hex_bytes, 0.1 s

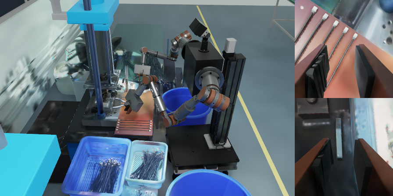R -57 1226 2076, -11 88 -46, -99 -6 13, 21. L -142 1114 1464, -48 88 -3, -45 -21 87, 24. Camera 1219, 0 56 83, 100 0 0

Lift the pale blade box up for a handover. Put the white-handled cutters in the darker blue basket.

7C57D283E8098117F8B467C49398497A28B18DFA95
